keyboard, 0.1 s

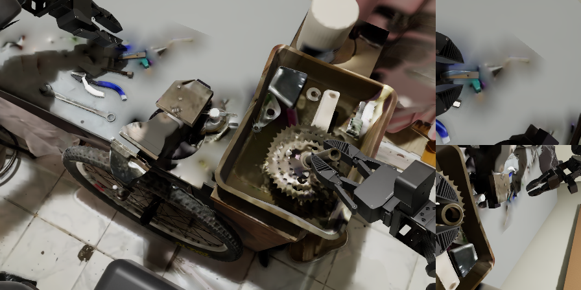R 198 628 188, -59 41 69, 76 -2 65, 29. L -238 736 515, 50 86 9, 11 5 -99, 28. Camera 1569, 1 95 31, 100 -1 0

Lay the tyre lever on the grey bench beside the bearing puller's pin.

R> f5 x29
